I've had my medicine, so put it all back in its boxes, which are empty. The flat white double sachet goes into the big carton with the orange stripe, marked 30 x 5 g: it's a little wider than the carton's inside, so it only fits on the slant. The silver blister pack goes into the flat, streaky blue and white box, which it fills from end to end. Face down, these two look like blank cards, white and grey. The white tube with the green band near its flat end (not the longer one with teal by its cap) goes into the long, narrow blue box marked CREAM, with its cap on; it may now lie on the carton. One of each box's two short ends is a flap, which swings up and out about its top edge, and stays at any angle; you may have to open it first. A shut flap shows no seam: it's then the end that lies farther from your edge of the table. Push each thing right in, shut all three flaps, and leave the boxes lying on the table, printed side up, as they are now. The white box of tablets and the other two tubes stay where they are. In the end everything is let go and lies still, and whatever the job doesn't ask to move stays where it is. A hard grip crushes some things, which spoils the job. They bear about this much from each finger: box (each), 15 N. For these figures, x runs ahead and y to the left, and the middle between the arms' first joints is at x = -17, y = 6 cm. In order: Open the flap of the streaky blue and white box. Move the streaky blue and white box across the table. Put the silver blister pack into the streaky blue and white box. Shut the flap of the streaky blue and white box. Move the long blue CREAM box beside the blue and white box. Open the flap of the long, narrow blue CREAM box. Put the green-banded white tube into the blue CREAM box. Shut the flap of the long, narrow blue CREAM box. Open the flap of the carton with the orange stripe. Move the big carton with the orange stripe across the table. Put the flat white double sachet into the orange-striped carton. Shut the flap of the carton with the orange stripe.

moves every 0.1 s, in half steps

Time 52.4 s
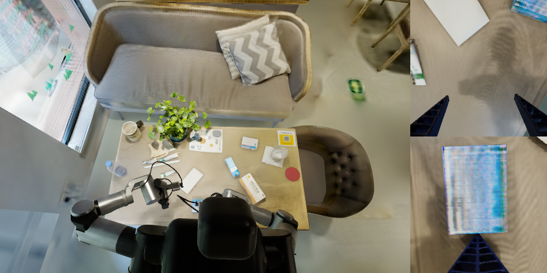C567 R507832275470596501503500600000e583763248 L445815289516599505530500405094e386717255

R488508499
R492506501
R492506499
R490506499
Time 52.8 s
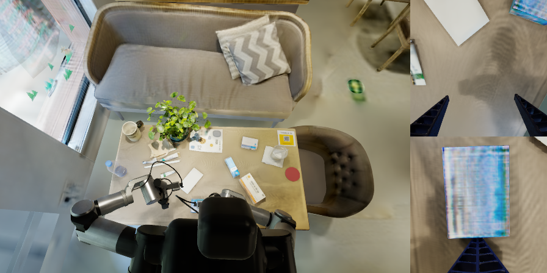C567 R505834275470596501503500600000e582763248 L445815289516599505530500405094e386717255

R492504499
R496502502
hold
hold
